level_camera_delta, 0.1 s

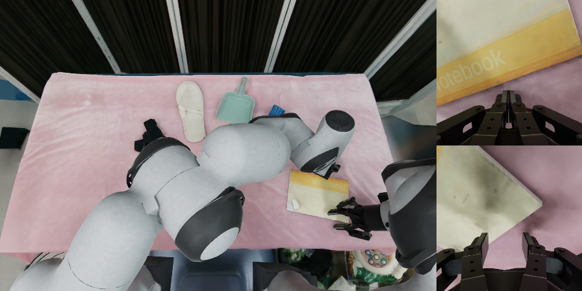R 404 824 68, -55 83 3, 39 29 -87, 40. L 373 830 251, 21 97 -8, -79 21 57, 1. Camera 856, 1 93 38, 100 -1 0

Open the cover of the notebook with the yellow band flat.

R504505502500497500501 L505506506502498498499
